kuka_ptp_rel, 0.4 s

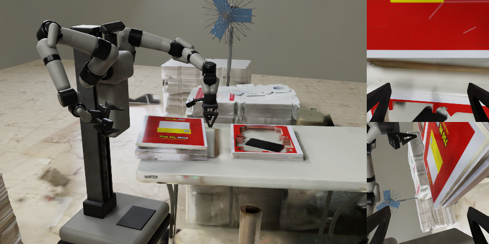R joints -49 131 -87 -122 108 40 -66, 171 -296 173, 58 77 -28, -20 -20 -96, 89. L joints -76 13 -70 -67 -15 -24 -79, 495 -36 115, 1 1 -100, -34 94 1, 89. Camera 947 -1660 726, -32 88 -34, 94 34 0

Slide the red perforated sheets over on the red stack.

L: PTP_REL {A1 2.57, A2 -1.18, A3 -2.89, A4 0.59, A5 -2.60, A6 1.50, A7 3.61}
L: GRIP(89.7)
